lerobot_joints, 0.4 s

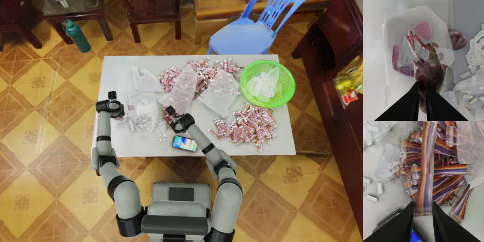R joints -21 6 -36 -97 26 84 4, 474 28 72, 25 22 -94, 66 -75 0, 24. L joints -30 29 -3 -69 52 77 19, 529 373 86, 24 7 -97, 20 -98 -2, 8. Camera 67 -21 1280, 33 2 -94, 3 -100 -1
{"right_j1.pos": -21.4, "right_j2.pos": 6.1, "right_j3.pos": -36.2, "right_j4.pos": -96.9, "right_j5.pos": 25.5, "right_j6.pos": 84.0, "right_j7.pos": 4.4, "right_grip.pos": 27, "left_j1.pos": -30.3, "left_j2.pos": 28.9, "left_j3.pos": -2.9, "left_j4.pos": -68.8, "left_j5.pos": 52.5, "left_j6.pos": 76.6, "left_j7.pos": 18.8, "left_grip.pos": 9}

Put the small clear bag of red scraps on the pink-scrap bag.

{"right_j1.pos": -21.8, "right_j2.pos": 5.3, "right_j3.pos": -37.3, "right_j4.pos": -94.2, "right_j5.pos": 24.6, "right_j6.pos": 81.4, "right_j7.pos": 3.3, "right_grip.pos": 20, "left_j1.pos": -33.4, "left_j2.pos": 26.4, "left_j3.pos": -3.2, "left_j4.pos": -62.1, "left_j5.pos": 49.0, "left_j6.pos": 73.0, "left_j7.pos": 15.7, "left_grip.pos": 4}
